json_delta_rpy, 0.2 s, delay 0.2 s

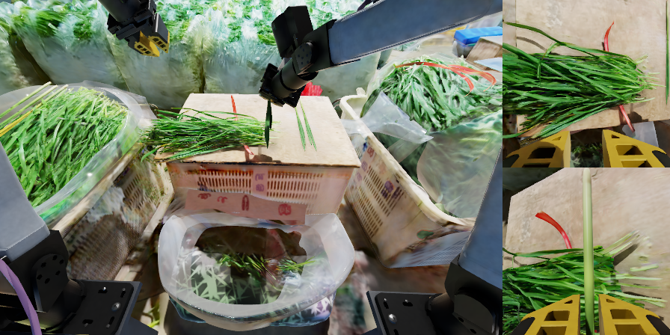R 471 -32 152, 70 30 -65, -4 -89 -46, 8. L 444 225 275, 44 -30 -85, 1 -94 33, 17. Camera -73 -1 404, 72 2 -69, 4 -100 0

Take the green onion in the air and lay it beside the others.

{"right": {"position": {"x": 13.3, "y": -16.6, "z": -10.0}, "rotation": {"roll": -0.8, "pitch": 0.4, "yaw": 0.0}, "grip": 0.06}, "left": {"position": {"x": -0.4, "y": 0.0, "z": -0.3}, "rotation": {"roll": 0.4, "pitch": 0.1, "yaw": -0.1}}}
